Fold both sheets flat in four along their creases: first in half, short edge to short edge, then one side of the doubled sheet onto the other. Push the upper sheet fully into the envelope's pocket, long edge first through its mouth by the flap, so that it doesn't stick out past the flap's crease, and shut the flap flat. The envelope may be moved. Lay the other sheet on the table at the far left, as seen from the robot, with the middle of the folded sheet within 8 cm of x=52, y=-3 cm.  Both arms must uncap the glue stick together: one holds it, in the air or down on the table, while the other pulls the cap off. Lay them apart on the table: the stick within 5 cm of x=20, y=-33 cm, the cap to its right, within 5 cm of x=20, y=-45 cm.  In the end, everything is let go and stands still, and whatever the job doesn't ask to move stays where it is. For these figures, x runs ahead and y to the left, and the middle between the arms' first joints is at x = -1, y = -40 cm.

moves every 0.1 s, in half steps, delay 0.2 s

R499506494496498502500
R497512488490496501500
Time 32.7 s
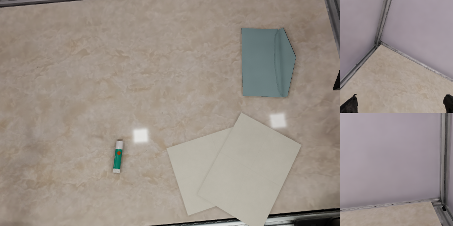C576 R592619311493495600599513508096 L386627293473533590583461539096

R493526471480490504490
R488534455469484505490
R485548444459482508485
R482560440451480507492
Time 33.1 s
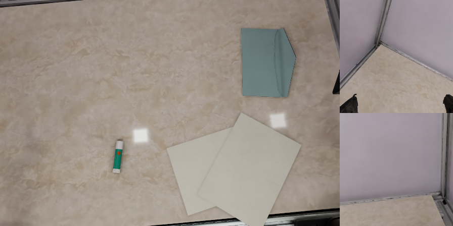C576 R591622308490502599599514510086 L386627293473533590583461539096

R478568438445478507487
R478564436443478506491
R478556434443480506486
R477554429445480505491
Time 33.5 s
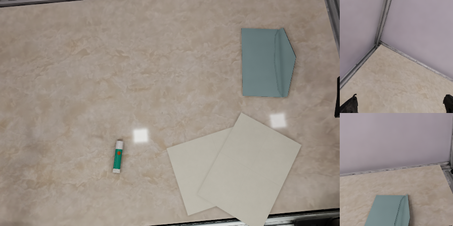C576 R589632299481524595597519515071 L386627293473533590583461539096

R477558427443480503486
R479558424444482501491
R480554422446482497486
R480552422446482495491
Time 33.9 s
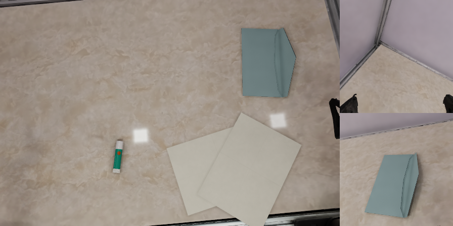C576 R587641289473549583595525516054 L386627293473533590583461539096

R480552420449482491485
R478550419449482489490
R478550419449484487485
R482552420447486483491
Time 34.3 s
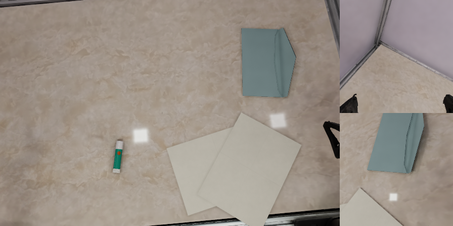C576 R584650278469568566595527516037 L386627293473533590583461539096

R487552422450490479486
R493550423450494477491
R497548425452498475485
R499546426454500473490
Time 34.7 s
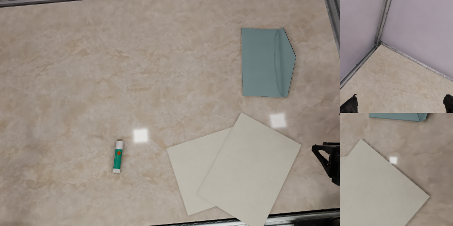C576 R579660266470585542595524519021 L386627293473533590583461539096

R499544428457500470489
R499546428459502468495
R501550428459504464492
R503552428462506460500
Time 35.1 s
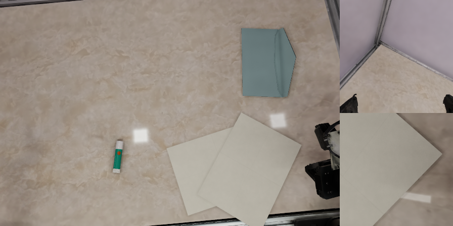C576 R576670253481597517597515521002 L386627293473533590583461539096

R507556426462506458500
R511556429466508456500
R517542447477510466500
R516536463485510472500
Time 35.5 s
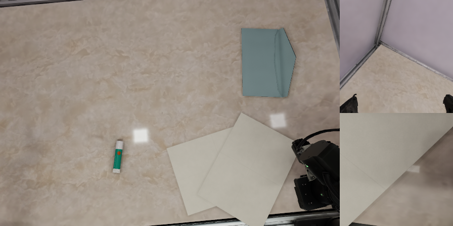C576 R574678244497600498597503522000 L386627293473533590583461539096

R512532475490510479500
R512528481494506481500
R509528487497504488500
R509524495501504492500
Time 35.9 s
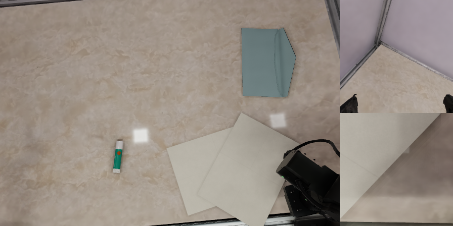C576 R575684239508599490598494520000 L386627293473533590583461539096

R510518499501504494500
R510516499501502494500
R508514501
R510514499501500494500
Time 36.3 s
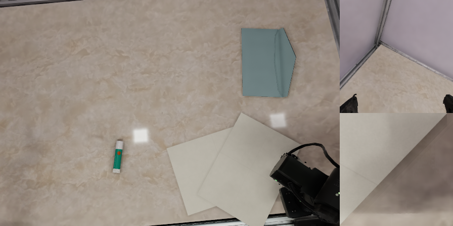C576 R574687238508599490598494519000 L386627293473533590583461539096

R510514499501500494500
R512514497499500494500
R510514499501500494500
R512514497499500492500
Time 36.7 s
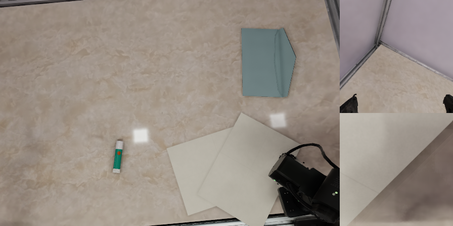C576 R574689238508599490598494519000 L386627293473533590583461539096

R510514497499500494500
R512510499501500494500
R512508497501500494500
R512504497501500494500
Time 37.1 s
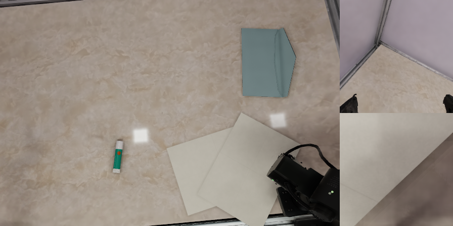C576 R574691238508599490598494519000 L386627293473533590583461539096

R512502497501500494500
R512502497499500494500
R512502497499500492500
R512502497499500494500
R510502497499500494500
R510502497499500494500
R510502497501500494500
R493502509502500496500
R474502522506502501500
R467502525
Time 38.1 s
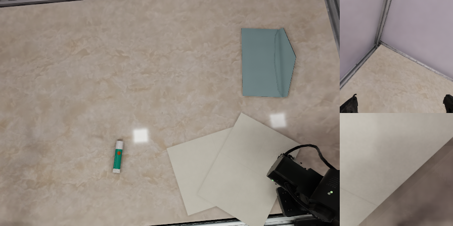C576 R574691238508599491598494519000 L386627293473533590583461539096

R465502529506500503500
R454502536507500507500
R443502545509500511500
R434502554511500513500
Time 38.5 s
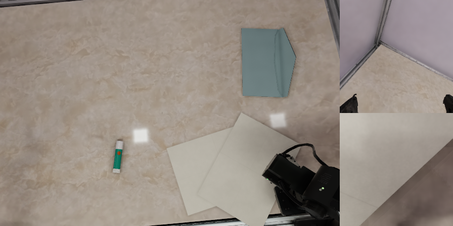C576 R574691238514598487597489519000 L386627293473533590583461539096

R426504561513500515500
R421504565514500517500
R419504564516500520500
R419504564516500520500
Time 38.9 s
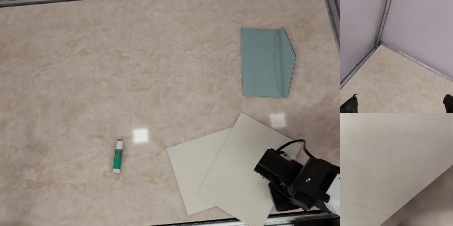C576 R571691241517597485597486519000 L386627293473533590583461539096

R417504566516500522500
R417504566516500520500
R419504566514500519500
R424504563514500519500
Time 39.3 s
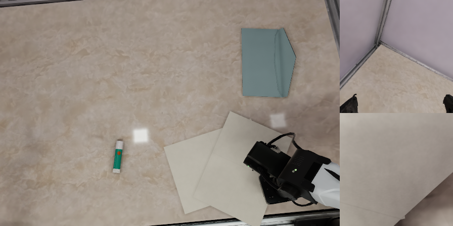C576 R565691245517598486597486519000 L386627293473533590583461539096

R428506559514500517500
R430506557514500519500
R436506554514500519500
R439506552516500520500
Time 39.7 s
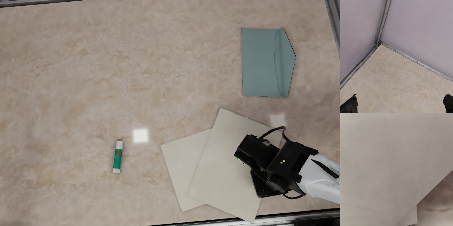C576 R561691248517597485597486519000 L386627293473533590583461539096

R439508552516500520500
R436508554514500519500
R434508556514500519500
R436508554516500520500
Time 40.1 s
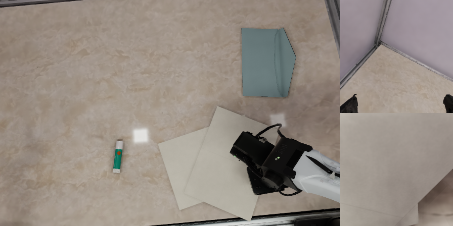C576 R559690250517597485597486519000 L386627293473533590583461539096

R441508550516500520500
R447508547516500520500
R447508545516500520500
R449508545514500519500
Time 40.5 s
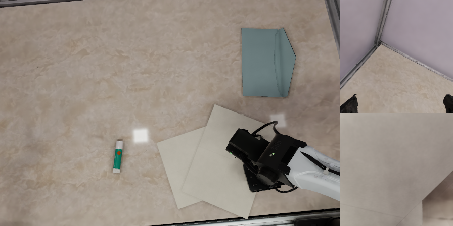C576 R558690251517597485597486519000 L386627293473533590583461539096

R449508545514500519500
R449508545514500519500
R452508543514500519500
R452508541514500519500
R452508541514500519500
R452506540516500522500
R450504537516500522500
R437504546516500522500
R426504555516500522500
R413504564516500522500
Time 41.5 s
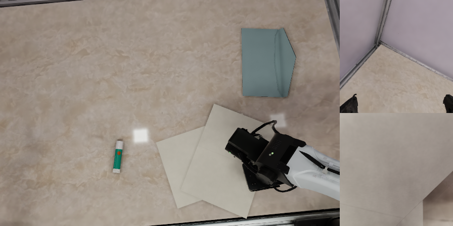C576 R557691251517597486597486519000 L386627293473533590583461539096

R409504569514500519500
R411504566512500517500
R418504562512500517500
R422506559511500515500
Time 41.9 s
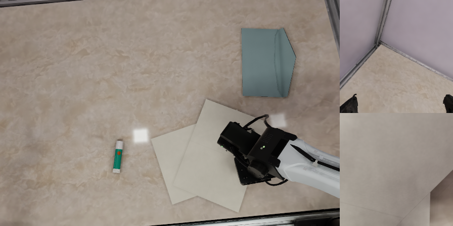C576 R550690257514598488597488519000 L386627293473533590583461539096

R426506555509500513500
R424506555509500513500
R426506555509500511500
R428506553507500511500
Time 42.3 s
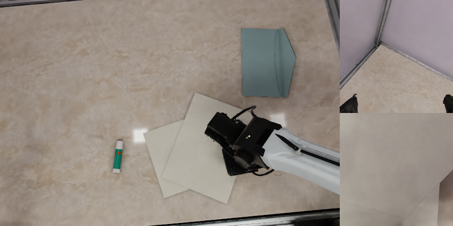C576 R542690262512599489598490519000 L386627293473533590583461539096

R431506551507500511500
R459498530504500504500
R485492511500500500500
R498490502498500498500
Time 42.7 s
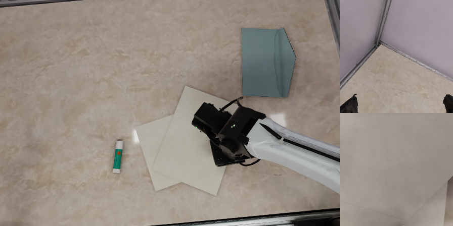C576 R535690268511599490598491519000 L386627293473533590583461539096

R506468497
R513444491
R513444491
R509448495
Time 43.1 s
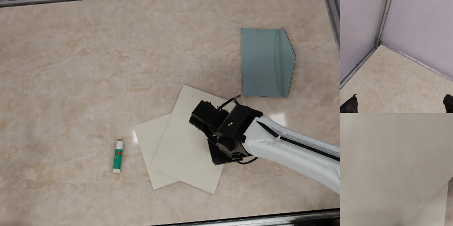C576 R536690267512599490598491519000 L386627293473533590583461539096

R500456500
R498464504
R496466504
R493466505
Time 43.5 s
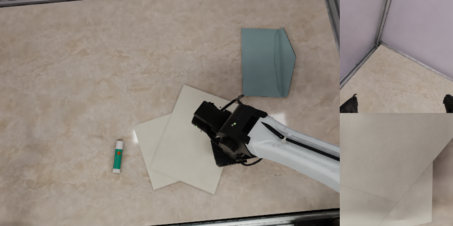C576 R537687266513598489598489519000 L386627293473533590583461539096

R493470505
R493478505
R498490502
hold
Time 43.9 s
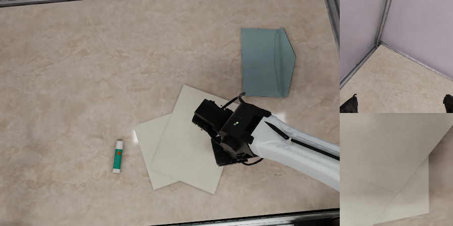C576 R537683267511599490598491519000 L386627293473533590583461539096

R502504500
R500504500
R500504500
R498504500
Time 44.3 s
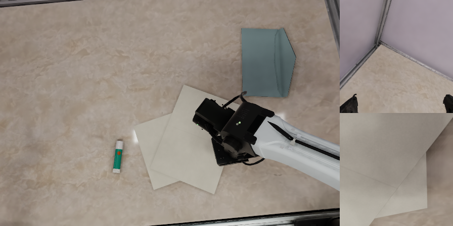C576 R537683267511599490598491519000 L386627293473533590583461539096

R500504500
R500504502
hold
hold
hold
R498504500
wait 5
R498502504500498500514 L508504497498504504500
R495502510500494502507 L517508496497508506500
R488502521498486504510 L537520488492518515492
R481502530497478506500 L556528481490526525492
R476500542497468508517 L571528475489534533488
R475500546495462510513 L575526471488538537493
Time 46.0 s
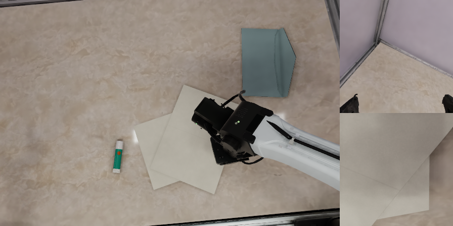C576 R535683269510599491597492523011 L390631292477536590587465536089

R475500546495458510520 L573528471488538539488
R475498546495454510513 L573532471488540541492
R478498542493452509520 L573536471490540541489
R478498540493452509513 L573536471490540543493
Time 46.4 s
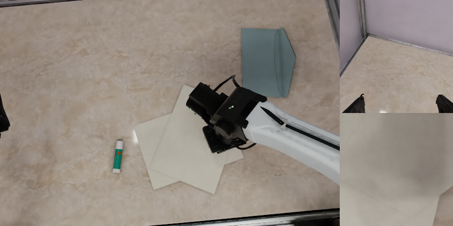C576 R530683277506600493592497538035 L402636288490538592596481519075

R478498540493452509520 L573534471494540542489
R478500540493452509513 L571532473494540544493
R476500538493452507520 L565532472496538542489
R476500538493452507513 L563530474498538542493
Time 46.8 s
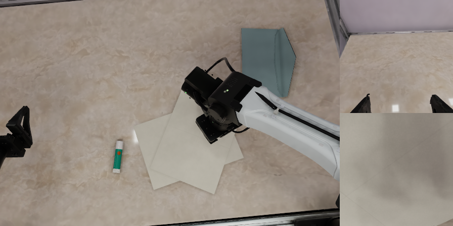C576 R525682285502600495583501556058 L415642284503543590600499497063

R476498538495452508520 L563530474500538542489
R478498538495452510513 L565532474502538542493
R478498538495452510517 L565530476504538543489
R478498538495452510509 L564530478506538541493
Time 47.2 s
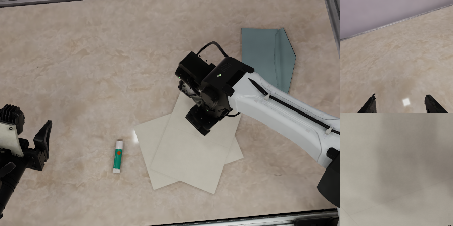C576 R520682293499600496569503572082 L426648279514547587595517475050

R476502536495452508509 L564528482508538539489
R479502534495452508500 L566524484510538537493
R481506526495458508500 L568522485513538535489
R486510521495462506500 L570520485515540536493
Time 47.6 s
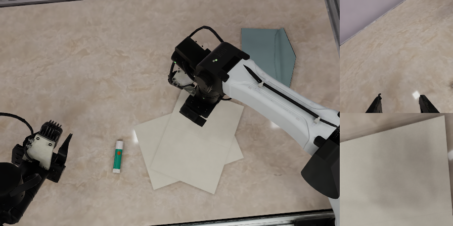C576 R516682301496600498553504585094 L437655274524552582583533455038

R493518509494472503500 L568520485515540534489
R496524504494480503500 L568518487517540534493
R498530496494486503500 L570518487517540532490
R501530494494492503500 L572518487519542532493
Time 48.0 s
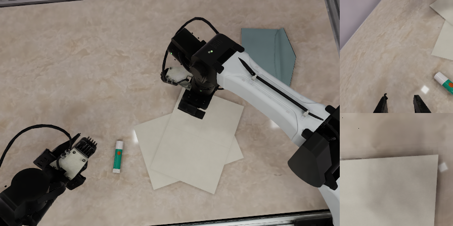C576 R514684305495600498540504591094 L448661270532556577564547439025

R503530492494494503500 L572518487519542530489
R503530494494496503500 L574514487519542528493
R500528496494498503500 L576512487522544526492
R498524498496498504500 L580508488522544524495
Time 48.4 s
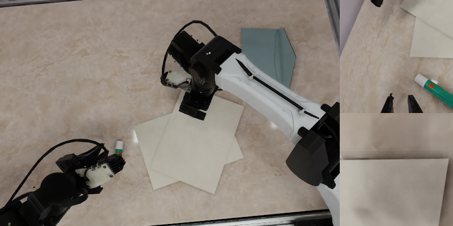C576 R514686304496600496538505592094 L458669266538560570541558429013

R498526496496498504500 L585502490524546522495
R501528494494498503500 L589496493524546520500
R501526492494498503500 L595490495525548516495
R501522494494498503500 L599490496525548516500
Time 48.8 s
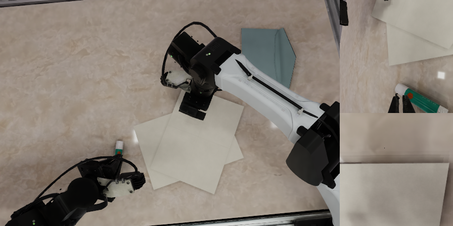C576 R514688305495600497538505592094 L467677262542564564514565425003

R501520494494498503500 L599492492525550514500
R501518494494498503500 L597494489525550514500
R501518494494498501500 L575486495521538508500
R501518492494498501500 L569484497520534506500
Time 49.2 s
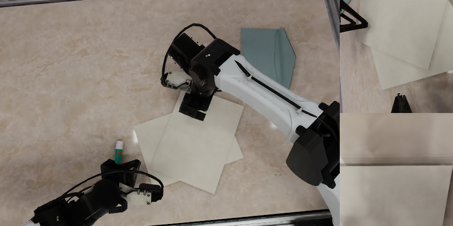C576 R514688305495600497538505592094 L477681259548566558488570430000

R503516492494498501500 L564484498518530502500
R503512494 L564486498516528502500
R500506498 L554486499514524499500
R500504498 L546484502512518497500
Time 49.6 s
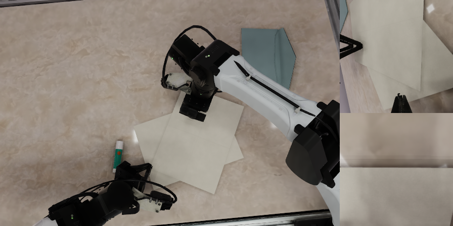C576 R514690304494600495537507593094 L484684257552567554474572436000

R500504498 L542484504511514495500
R500504498 L542486504509512495500
R500504500 L540488504509512495500
R500504498 L538484504509510493500
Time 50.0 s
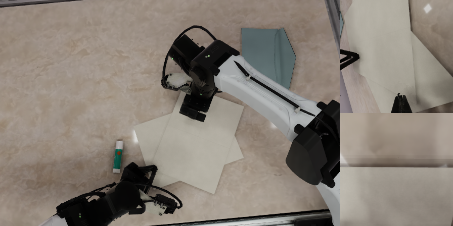C576 R514690304494600495537507593094 L486686256552567552467572439000

L536484505507508491500
R500504498 L533486507507506491500
R500504500 L531484507507504491500
R500504498 L529480507505504490500
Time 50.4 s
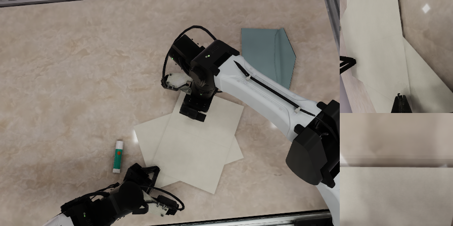C576 R514690304494600495537507593094 L487689256553568551465573441000

R500504498 L527476507505504490500
R500504498 L527474509505504490500
R500504498 L525474509505504490500
R500504498 L525474509505504490500
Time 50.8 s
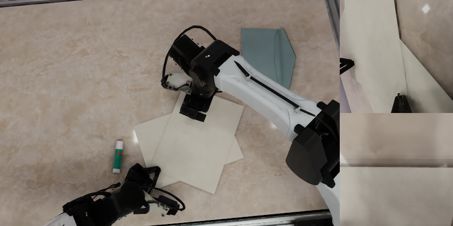C576 R514690304494600495537507593094 L487689256553567551465573441000

R500504498 L523476508505504490500
R500504498 L518482506505502492500
R500504498 L508490503
R500504498
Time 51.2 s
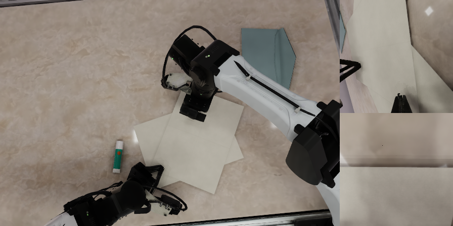C576 R514690304494600495537507593094 L490686257557564552467575443000

R500504498
R500504498
R500504498
R497504494 L500504498
R493506489494498501500 L504506498
R487506473492498503500 L506508499
R482506456490496503500 L508510501
R479506448490496503500 L506516503
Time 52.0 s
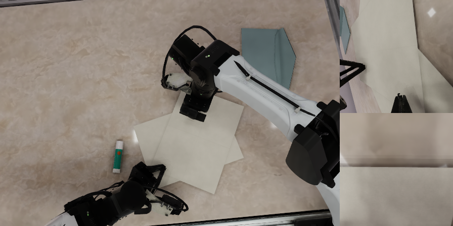C576 R514690304494600495537507593094 L491686257557563552467576444000

R480506442490498503500 L504520504
R479506444488498501500 L492530497497498506500
R479506448488498501500 L485534492495498510500
R482506454488500501500 L479534488493500513500
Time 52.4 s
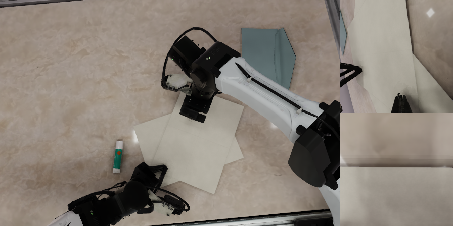C576 R513690303493600496536506593094 L492689257557564551466575443000

R488506461488500501500 L477532488493500513500
R490506463488500501500 L473538487490500515500
R492506461488500499500 L470544483490498517500
R492506461488500499500 L466548483488498519500
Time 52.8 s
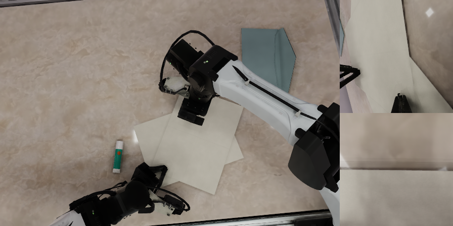C576 R512690302493600496536506593095 L492690257557564551466575443000

R492506461488500499500 L464552480488500521500
R492506461488500499500 L460556478486500523500
R490506461488500499500 L456562476486500525500
R490506461488500499500 L454564475485500527500
R492506463488500501500 L456564476485500527500
R490506463488500501500 L456564476485500527500
R490506463488500501500 L456564476485500527500
R492506461488500499500 L454564475485500527500
R492506461488500499500 L456564476485500527500
R492506461488500499500 L456564476485500527500
R492506461488500499500 L456564476485500527500
R492506461488500499500 L456564476485500527500
R491504467488500499500 L454564475485500527500
R491502473490500499500 L454564475485500527500
R488500475490500501500 L456564476485500527500
R489498473490500501500 L454564475483500527500
R489494473490500501500 L456564476485500527500
R489492473490502503500 L456564476485500527500
R489484471490502503500 L454564475485500527500
R489478471489502505500 L454564475485500527500
R489478471489500505500 L456564476483500527500
R489478471489500505500 L456564476485500527500
R489478471489500505500 L454564475485500527500
R489478471489502505500 L454564475485500527500
R489478471489502505500 L454564475485500527500
R489480471489500505500 L454564475485500527500
R489480471489500505500 L456562476485500527500
R491480473490500503500 L456562476485500527500
R490482477492500503500 L454562475485498527500
R490482483 L454562475485498527500
R489486489 L454562477485498527500
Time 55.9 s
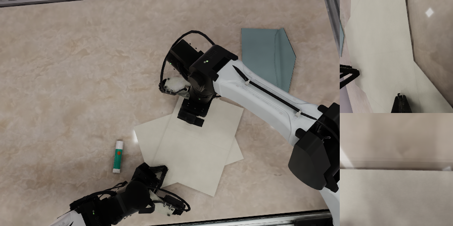C576 R512689300492599492537511592095 L492690256557564551465575444000

R489488493 L452564477483498527500
R488490495 L452564477483498527500
R488492497 L452562479483498527500
R490492499 L452564477483498527500
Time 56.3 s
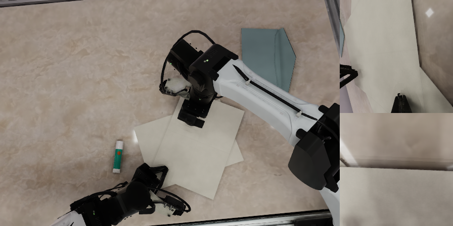C576 R512689299492599490538512592095 L492690256557564551465575444000

R495492506 L452562477486498525500
R499494510 L452564475485498527500
R501496510 L450564477483498527500
R501500510 L450564479485498527500
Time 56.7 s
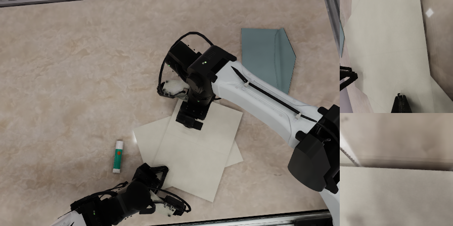C576 R511688297491599489536514592095 L493690256557564551465575444000

R503502510 L450562479485498527500
R503502510 L452564477483498527500
R503502510 L452562477485498527500
R503502510 L450564477485498527500
R503502508 L452562477485498527500
R501502510 L450562479485498527500
R500494504504500500500 L450562479485498527500
R498484498504500502500 L450564479483498527500
R497472490499500506500 L450562477485498527500
R496464483497502508500 L452562477485498527500
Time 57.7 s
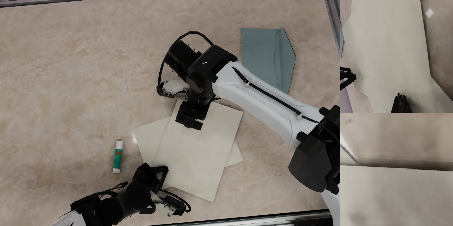C576 R511687297491599490536513592095 L493690256557564551465575444000

R497458474491502511500 L452564475483498527500
R497460466485504513500 L450564479483498527500
R500460460479504514500 L450564479483498527500
R502460454475506514500 L450564477485498527500
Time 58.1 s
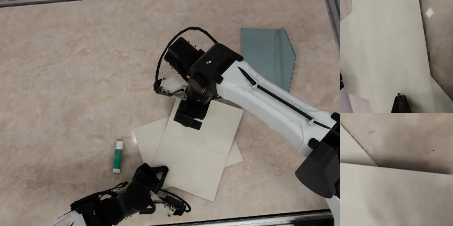C576 R508678296484598492534513593095 L493690256557564551465575444000

R505458452470506515500 L452564475483498527500
R508456459470508515500 L452564475483498527500
R510454463470510515500 L450562479485498527500
R509454467470512517500 L450562477485498527500
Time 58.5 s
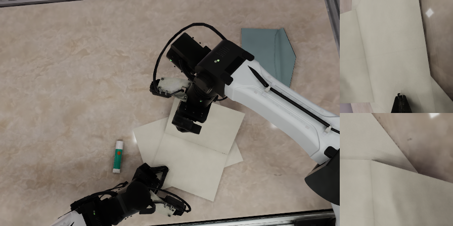C576 R505669289473595482532526591095 L493690256557564551465575444000

R507458467476512516500 L450564477483498527500
R505464464481514512500 L450564477483498527500
R509478473487512507500 L450562479485498527500
R505490486493512505500 L452562477485498527500
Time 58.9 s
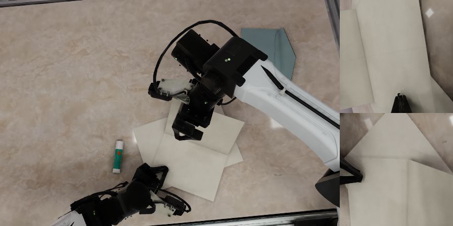C576 R504661282464589473531539587095 L493690256557564551465575444000

R501502494498510504500 L452564477483498527500
R500510498500510502500 L450562477483498527500
R500512502502510502500 L450564479485498527500
R500508504502508502500 L452562477483498527500
